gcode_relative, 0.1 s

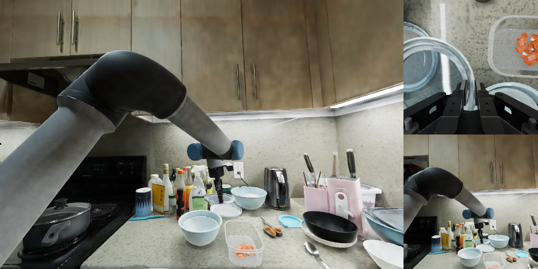R 717 69 141, 9 -10 -99, -87 -49 -3, 12. Camera 62 -241 398, 85 53 7, 53 -85 -3

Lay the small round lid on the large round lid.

G91 G1 X3.6 Y0.5 Z-3.8 A-0.2 B0.2 C0.0 S0.0
